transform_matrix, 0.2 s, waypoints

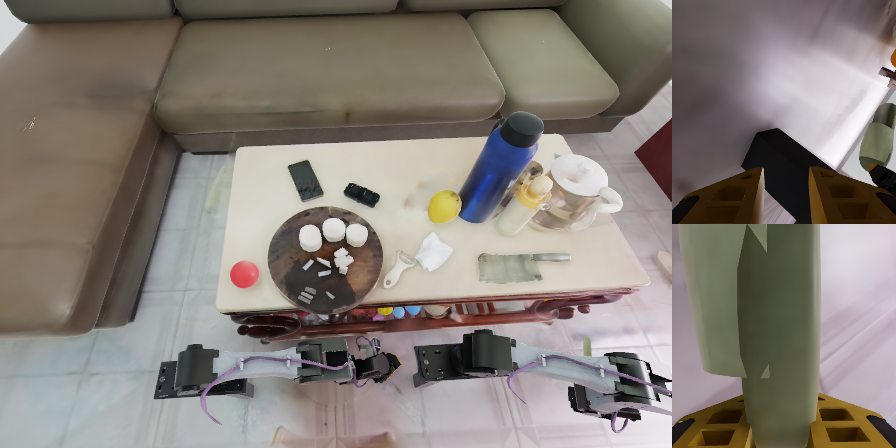R -104 -790 151, -1 -56 -83, -34 -78 53, 16. L 47 -218 72, 12 -78 -61, 43 -51 74, 19. Camera -107 -3 1290, 53 -3 -85, -6 -100 0
right matrix: 0.940 -0.342 -0.007 -0.104 -0.287 -0.776 -0.561 -0.790 0.186 0.530 -0.828 0.151; gripper: 0.016
left matrix: 0.894 0.433 0.117 0.047 0.351 -0.512 -0.784 -0.218 -0.280 0.742 -0.610 0.072; gripper: 0.019

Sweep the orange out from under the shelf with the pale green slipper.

right matrix: 0.982 -0.184 -0.037 -0.106 -0.163 -0.736 -0.658 -0.833 0.094 0.652 -0.752 0.149; gripper: 0.001
left matrix: 0.896 0.428 0.121 0.047 0.354 -0.521 -0.776 -0.218 -0.269 0.738 -0.619 0.071; gripper: 0.018
